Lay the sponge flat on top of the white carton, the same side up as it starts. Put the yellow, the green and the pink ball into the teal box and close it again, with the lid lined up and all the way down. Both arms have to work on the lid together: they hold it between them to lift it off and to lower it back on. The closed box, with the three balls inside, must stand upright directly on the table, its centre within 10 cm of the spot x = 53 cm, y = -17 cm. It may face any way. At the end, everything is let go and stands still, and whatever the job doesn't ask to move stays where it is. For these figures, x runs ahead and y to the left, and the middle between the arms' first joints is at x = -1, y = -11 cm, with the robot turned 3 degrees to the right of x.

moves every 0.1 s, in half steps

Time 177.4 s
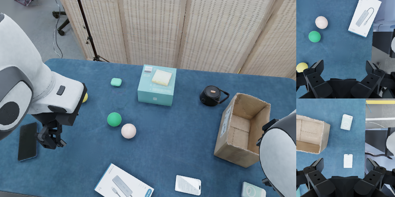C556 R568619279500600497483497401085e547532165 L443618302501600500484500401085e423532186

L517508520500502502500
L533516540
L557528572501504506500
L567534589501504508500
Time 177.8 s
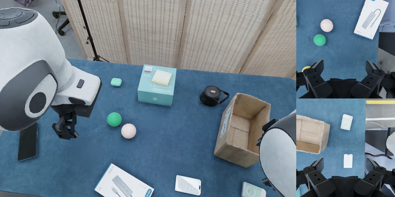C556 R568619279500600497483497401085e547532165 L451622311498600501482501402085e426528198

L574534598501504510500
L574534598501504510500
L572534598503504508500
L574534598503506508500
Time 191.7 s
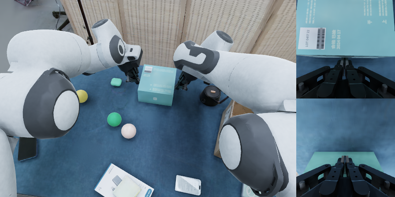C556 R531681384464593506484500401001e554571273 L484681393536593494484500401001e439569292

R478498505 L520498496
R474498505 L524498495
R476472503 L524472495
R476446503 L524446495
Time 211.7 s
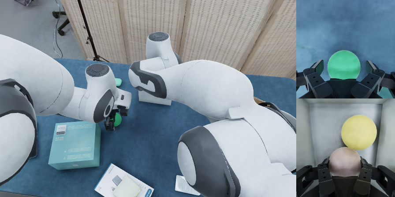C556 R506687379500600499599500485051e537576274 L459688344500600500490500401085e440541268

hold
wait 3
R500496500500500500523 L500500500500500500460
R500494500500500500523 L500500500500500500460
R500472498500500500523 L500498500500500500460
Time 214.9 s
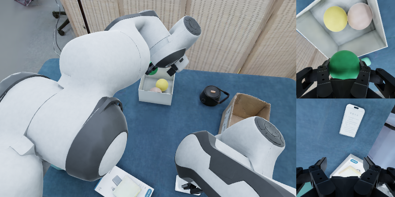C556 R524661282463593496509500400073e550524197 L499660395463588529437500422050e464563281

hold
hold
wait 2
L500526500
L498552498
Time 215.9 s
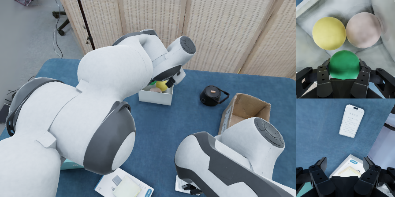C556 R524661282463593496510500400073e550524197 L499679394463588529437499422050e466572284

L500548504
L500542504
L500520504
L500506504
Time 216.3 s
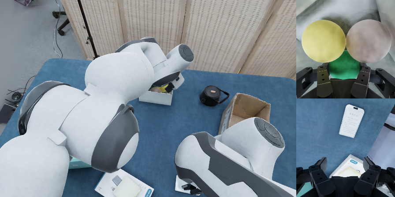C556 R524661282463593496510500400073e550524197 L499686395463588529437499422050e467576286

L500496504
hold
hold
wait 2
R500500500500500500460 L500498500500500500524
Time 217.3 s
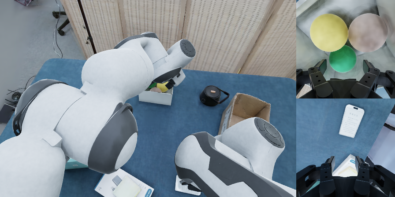C556 R524661282463593496510500400037e550524197 L499679395463588530437500422073e466571284

R500500500500500500460 L495402493
R475502513500500500467 L459424463495492491500
R453504524500500500476 L423456433492486481500
R415508543500500500485 L395490414491484475500
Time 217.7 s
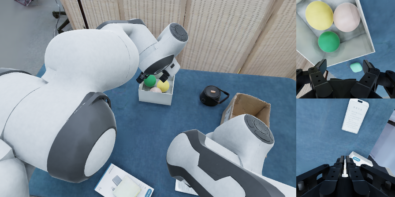C556 R517661285463593496510500400003e548525202 L488665387468591524443502418073e458556277

R400510553500500500494 L397494416495484474500
R388510560 L405494411493482477500
R388510560 L407494411493482477500
R388512560 L403492413493484477500
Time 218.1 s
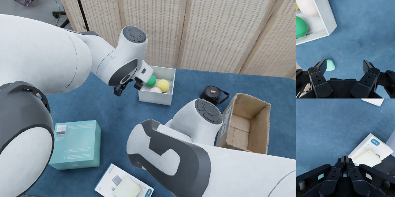C556 R495663296462593497510500401001e544527217 L467663369480597516456506410073e444540266

R390512558 L403492415495484476500
R390512560 L405492415495484476500
R390510560 L405492415495484476500
R394510557 L403492415493482477500
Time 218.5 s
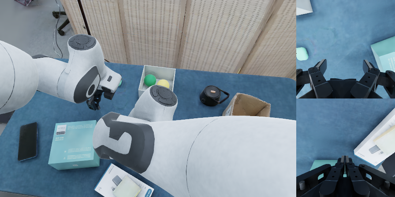C556 R471665307462593496510500401001e538533232 L446662352494599510470508405073e434531252

R400510553 L403492417495482476500
R426508541 L405490419495484476500
R448508533 L403490417495484476500
R480504517 L403490417495482476500
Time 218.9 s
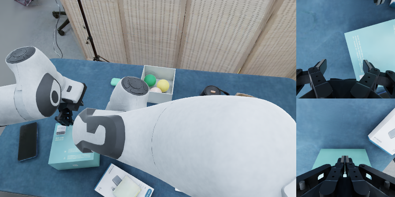C556 R457667315462593497510500400001e532539241 L425660335509599506484507402073e428527239

R495502507 L404490419495482476500
R504500500 L403490417495484476500
L404490419495484478500
L410506424495482478500
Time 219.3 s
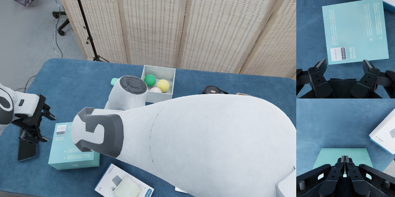C556 R457667315463593496510500400001e532539242 L404659317524597504499504400073e424525230

L417524430493482477500
L449544458495486478500
L476552487496488482500
L503534506499494492500
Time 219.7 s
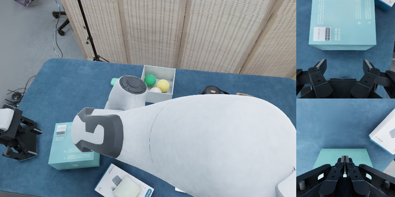C556 R457667315463593496510500400001e532539242 L395667309537593503509499400073e420526235

L501510506
L497492504
L500496498
L500502496
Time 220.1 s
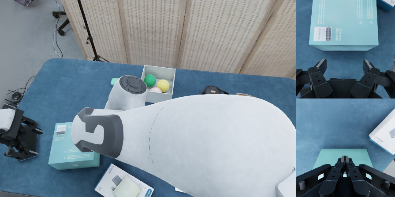C556 R457667315463593496510500400001e532539242 L395667310537593504509500400073e419527236

hold
hold
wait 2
R496514500 L502512502500500500460
R492526501 L506526501500500500460
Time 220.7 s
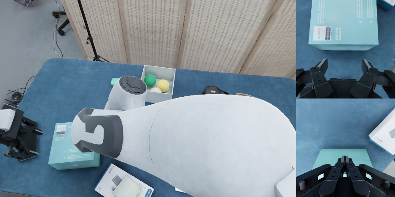C556 R457668315463593496510500400001e532540242 L395668309537593504509500400064e419527238

R486542504 L511542505500500500460
R483546506 L513548506500500500460
R483542506 L511542509500498500460
R485538506 L509536507500498500460
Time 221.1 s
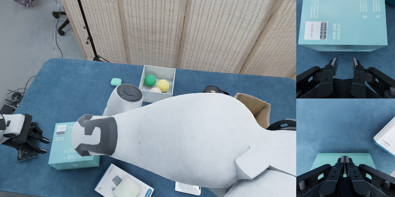C556 R454677315463593496510500400001e529544247 L397677310537593503510499400025e419529246

R484526504 L511524507502500500470
R484518502 L513518505502500498479
R484510502 L515512504500500498490
R484510502 L514510502
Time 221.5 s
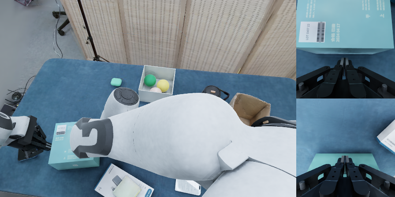C556 R451680315463593496510500401001e527547250 L400680310538593503509499400001e419530249

R482508502 L517506504
R480504500 L519502504
R482500500 L520500502
R484500500 L520498502
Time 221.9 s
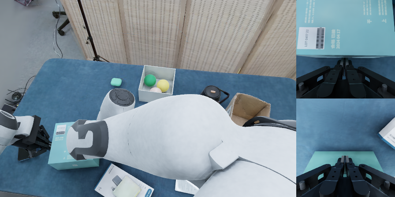C556 R449681315463593496510500400001e525548250 L402681311537593503509499400001e419530249

R482500500 L522498499
R478498499 L526498499
R480474498 L526474499
R480450498 L526448499
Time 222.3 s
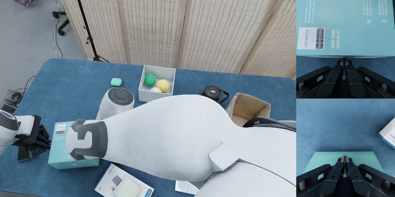C556 R449678316464593497510500400001e526546249 L402678311535593504510500401001e420529246

R479414496 L524416497
R479400492 L523404493
R481398494 L526402495
R483402496 L526402497
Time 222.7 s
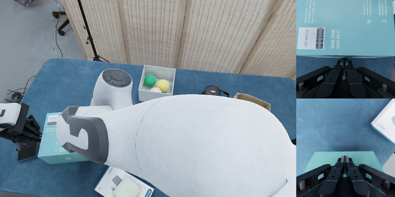C556 R449659316464593497510500400001e530539240 L402659311536593505510501401001e422525229

R508422515500502504499 L551422522498504498499
R531440537500504504499 L574440545500506498499
R555476556501506506499 L599476569500506498499
R558496559501506506499 L601496572500506498499
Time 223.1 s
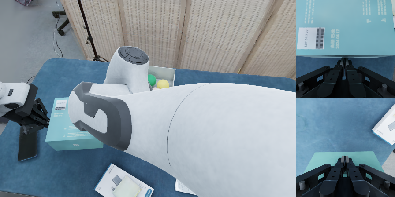C556 R461649325463593499506501400001e535535236 L414648322535594504506502400001e425525224

R554504560503506508499 L598504575500508500499
R554502562503506508499 L598500577502508500499
R554496564503506508499 L600496576502506498499
R554498564503506506499 L600500574500506498499
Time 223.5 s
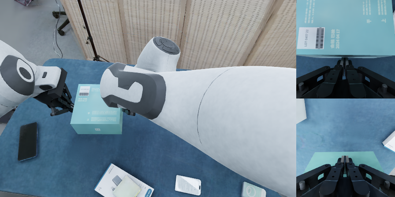C556 R477650338461592503500503400001e539537240 L430649337533594504501504400001e427526236

R554500564503506506499 L600502574500508500499
R554500564503506508499 L600498576502508500499
R554500564503506508499 L600496574502506498499
R552498564503506508499 L599498573500506498499
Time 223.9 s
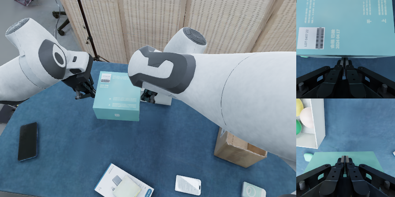C556 R494651351460591507495505400001e544539246 L447648353532595505496507400001e431529248

R552500566503504506499 L600500574500508500499
R554500566503504508499 L601500572500508500499
R554500566503506508499 L601498572500506500499
R552500566503506508499 L601498570500506500499
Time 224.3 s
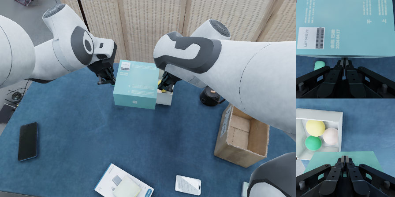C556 R511652365459590511489507401001e548544252 L464648369530595505490508401001e435536261

R551500568503506506499 L601498572500508500499
R553500568503504506499 L601498572500508500499
R546498563503504508499 L597498567500508500499
R541498559503504508499 L592498559500506500499
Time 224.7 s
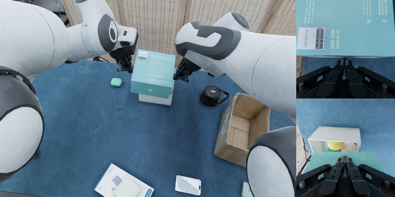C556 R527653378458589515485509402001e553550259 L480648385528596506485510402001e441544272

R524498545503502506499 L574498543
R508498535501502506499 L558500531498504498499
R488496518 L537500510
R479494509 L528498499
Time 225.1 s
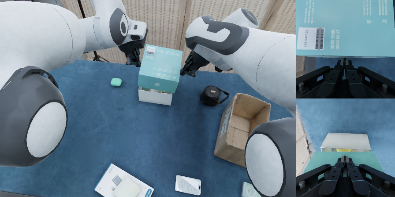C556 R532653383457589516483509402001e555554263 L486648391528596505483510402001e443550278

R476496501 L523498491
R476496501 L523498491
R476496501 L525498491
R476496503 L525498491
R476496503 L525498491
R476496503 L525498491
R477508497502498502499 L524514485497498494499
R477520493 L526528479497498494499
R477526495 L524532483499500494499
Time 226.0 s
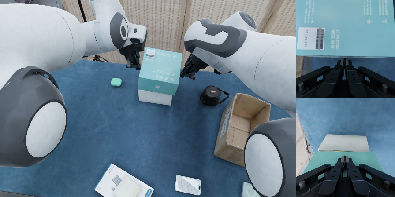C556 R532656382458589516484510402001e555554263 L486652389528596504484509402001e443550278

R476522501 L525526491
R471510514 L521512504
R466502520 L515506508
R466496522497498504499 L516500512493500495499
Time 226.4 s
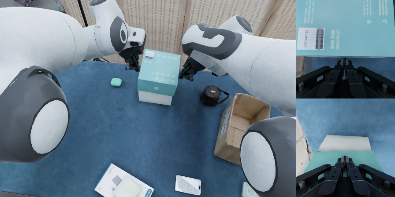C556 R531659383458589516484510402001e555557265 L485655391528596505484510402001e443552280

R470498518490498503499 L519502508487500495499
R476502515486498504499 L525506507485500496499
R476502515486498504499 L525508507485500496499
R471502510490500497499 L520516502489500489499
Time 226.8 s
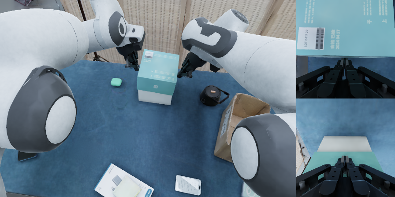C556 R531660385459591507484501401001e554562268 L484657393529596496484501401001e443557284

R469500508495500493499 L516520500492500485499
R468506506499500492499 L518524496496500484499
R474510505500500496499 L524522495498500486499
R482508504 L532510494499500490499
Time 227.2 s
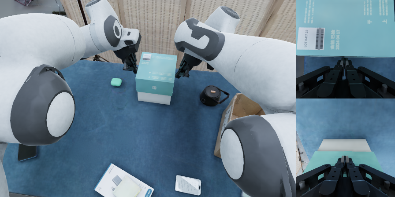C556 R529661385465594505484500401001e551563269 L483662393535593494485500401001e441560287

R478502505 L528500495499500492499
R476496505 L526494495
R476498503 L526494495
R476500503 L525496493
R476500503 L525496493
R476500503 L525496493
R476498503 L527496493
R476514501 L525508493
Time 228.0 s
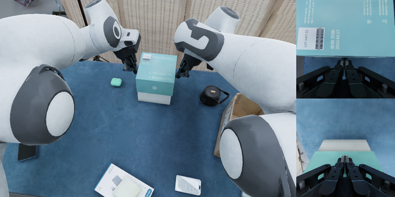C556 R530661386466594505484500401001e551564270 L483662393536593494485500401001e441561287

R476528501 L525522493500500498499
R476550503 L526544495
R476556505503500506499 L526556495
R476558505503500506499 L526558495
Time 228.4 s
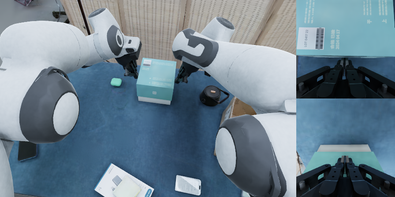C556 R530672385466594505484500401001e551567272 L483672393535594495485500401001e441563289

R476554505503500506499 L526556495
R478540485501494506499 L527538471499496494499
R478526466501490506499 L525524445499492494499
R479506442501488506499 L524504413499488494499
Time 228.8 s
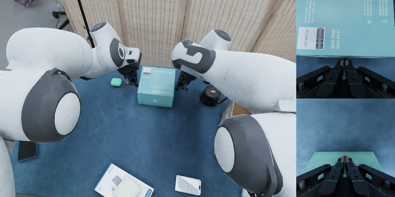C556 R530680381466594503489499401001e552568272 L483680386536593496489500401001e441562288

R477498430503486506499 L522494401500486496499
R477496426503484506499 L524494396500484496499
R477498428501484506499 L524496398500484496499
R477498430501484506499 L524496400502484496499
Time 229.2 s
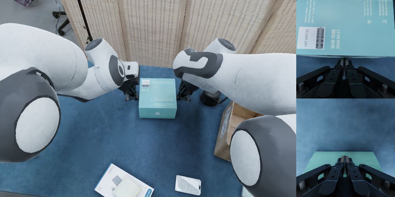C556 R530680366465594500500500400001e553558266 L483680366537593500500500400001e441549278

R475498428501484506499 L524494400502484498499
R476498434500486504499 L524494413502486498499
R475498443500488504499 L523494425500488496499
R476504469500494504499 L523500459500494496499
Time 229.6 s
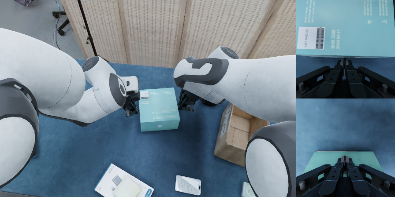C556 R530680354465594497510500400001e554552261 L483680350536593504510500400001e441542269

R476512483499496506499 L522506479
R484510498 L516506498
R490506501 L510502499
R500504504 L500502498
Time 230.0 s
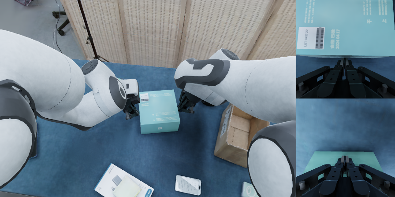C556 R530681353464593496511500401001e555552261 L483681349537593504510500400001e440541269

R509504505 L490502497
R509504505 L492502497
R504502503 L496502498
R496502500 L506500497
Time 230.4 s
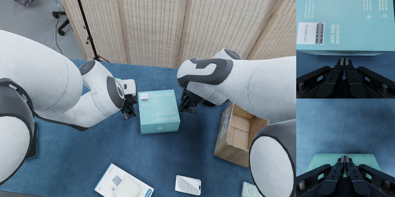C556 R532681353463593495511499401001e556552261 L482681349537593504510500400001e440541269

R496502500 L504500500
hold
hold
hold
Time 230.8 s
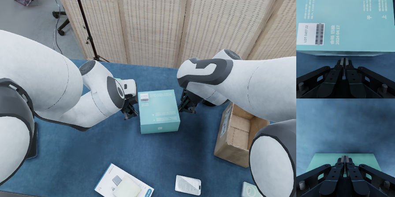C556 R532681353463593496511500401001e556553261 L482681349537593504510500401001e440541269

hold
hold
hold
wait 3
R510476503500500500540 L492482499500498500540
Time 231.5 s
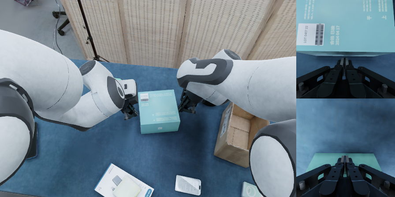C556 R532681354463593496511500401003e556552261 L482681349538593504510500401003e440541268

R521450504500500500540 L484462498500498500540
R522416499500500500540 L481438494500500500540
R516402496500500498540 L483430492500502500540
R507418495498500498540 L479430492498500502540
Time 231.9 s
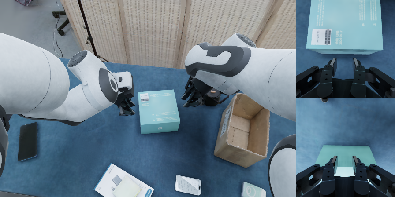C556 R535664355462593497511501401035e557546255 L479669349538592504510501401037e438536260

R507436495498500498540 L469430494498500502540
R508474497498500498540 L463446492498500502540
R504492498498500498537 L467462492500500500534
R500504496498500498529 L481488492500500502525
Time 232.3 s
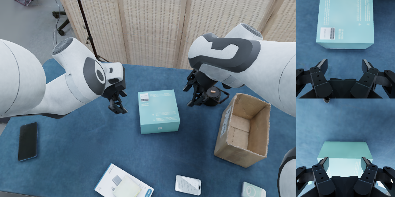C556 R536659354463593496511500401069e556543252 L473659348538592504510500401074e435531253

R502502498500500498520 L494496497500500502515
R502498500500500498512 L500500498498500500506
hold
hold
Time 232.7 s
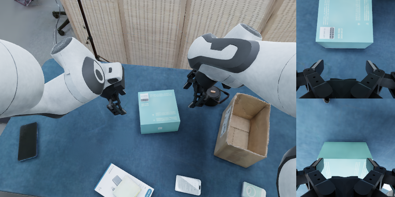C556 R536659354463593496511500401085e556544252 L473659348538592504510500401085e435531252

hold
hold
hold
hold
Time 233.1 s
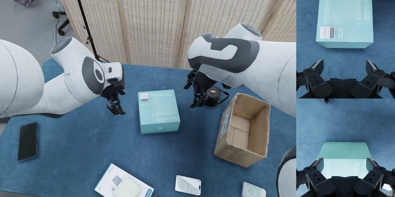C556 R536659354463593496511500401085e556544252 L473659348538592504510500401085e435531252

hold
hold
hold
hold
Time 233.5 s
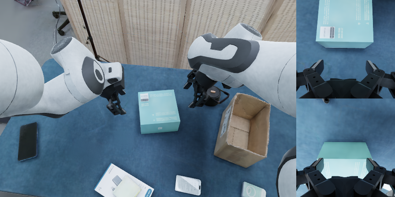C556 R536659354463593496511500401085e556543252 L473659348538592504510500401085e435531252

hold
hold
hold
hold
